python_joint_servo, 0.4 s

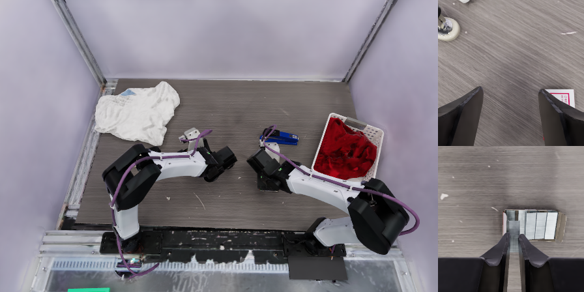R joints 44 77 39 -30 21 40, 208 -152 43, 50 0 -87, 1 -100 0, 11. L joints -54 107 63 -38 -60 -81, 302 113 58, 73 46 -50, 53 -85 -1, 61. Camera -166 -1 948, 50 2 -86, 1 -100 -1
right.servo_j([0.773, 1.341, 0.678, -0.527, 0.365, 0.705])
right.gripper.move(0.011)
left.servo_j([-0.940, 1.868, 1.091, -0.657, -1.054, -1.406])
left.gripper.move(0.061)

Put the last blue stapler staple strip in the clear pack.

right.servo_j([0.756, 1.344, 0.652, -0.493, 0.372, 0.705])
right.gripper.move(0.007)
left.servo_j([-0.941, 1.869, 1.091, -0.658, -1.054, -1.407])
left.gripper.move(0.062)
